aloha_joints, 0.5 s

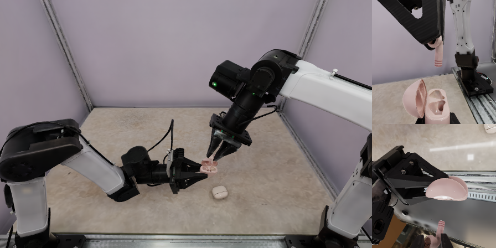R joints 55 96 105 -83 -26 69, 139 -78 276, -22 46 -86, -23 -88 -41, 15. L joints -62 111 39 79 29 4, 144 -54 193, -3 -99 11, -99 2 -13, 20. Camera -179 -11 642, 77 1 -64, 1 -100 -1
[-1.090, 1.936, 0.686, 1.376, 0.506, 0.073, 0.22, 0.961, 1.677, 1.835, -1.450, -0.454, 1.207, 0.17]

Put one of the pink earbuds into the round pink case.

[-1.090, 1.936, 0.686, 1.376, 0.506, 0.073, 0.15, 0.945, 1.662, 1.726, -1.344, -0.520, 1.223, 0.14]
